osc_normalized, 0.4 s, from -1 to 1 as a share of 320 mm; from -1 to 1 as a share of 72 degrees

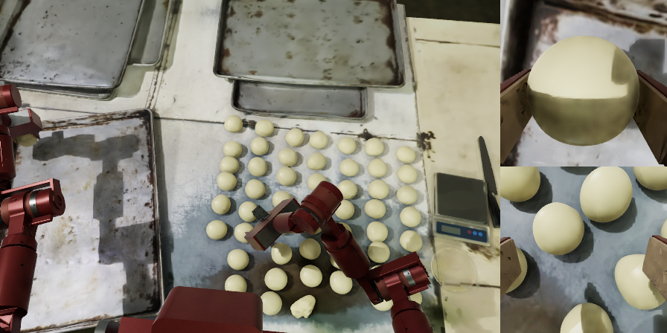R 383 -51 86, 26 31 -91, 77 -64 0, 74. L 601 681 66, 25 12 -96, 43 -90 -1, 53. Camera 22 -39 1114, 46 3 -89, 9 -100 2

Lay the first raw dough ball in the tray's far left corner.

[0.000, 0.000, 0.000, 0.000, 0.000, 0.000, -1.00, -0.003, 0.004, -0.005, 0.000, 0.000, 0.000, -0.38]
